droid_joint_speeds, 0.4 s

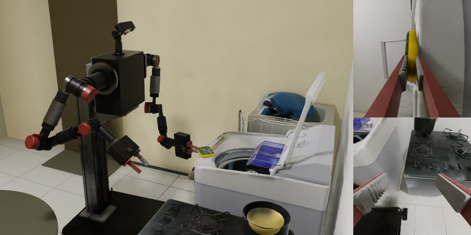R joints 67 -69 -69 -136 28 64 1, 318 -410 77, 80 -1 -60, 0 -100 2, 70. L joints -88 -96 149 -57 132 49 -43, 454 13 -7, 91 -40 8, 8 -1 -100, 11. Camera 945 -1676 825, -32 88 -34, 94 34 0

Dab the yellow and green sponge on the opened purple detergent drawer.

[0.00, 0.00, 0.00, 0.00, 0.00, 0.00, 0.00, 0.00, 0.01, -0.02, -0.05, 0.03, 0.09, 0.00, -0.06, 0.34]
